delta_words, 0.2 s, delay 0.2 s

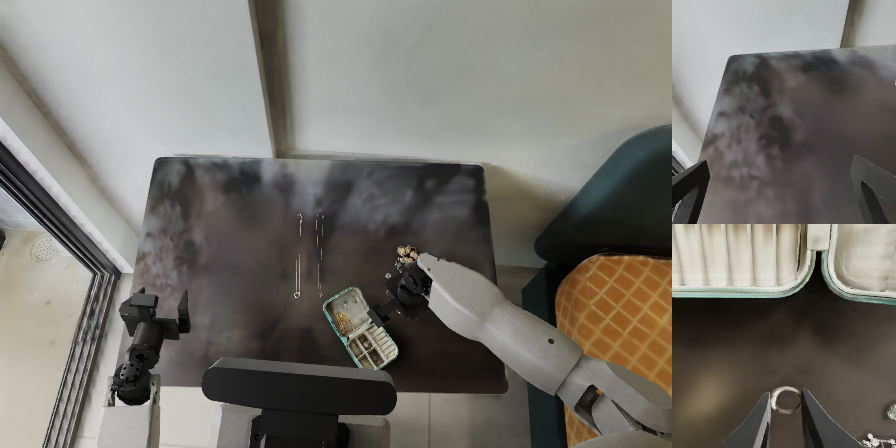R 167 1231 383, -9 99 -5, -58 -1 81, 19. L -353 1116 376, 5 34 94, 100 4 -7, 89. Camera 1276, 1 90 44, 100 -1 0

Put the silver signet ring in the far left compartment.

R left 34 up 14 near 30 cw 1 close 19 L right 0
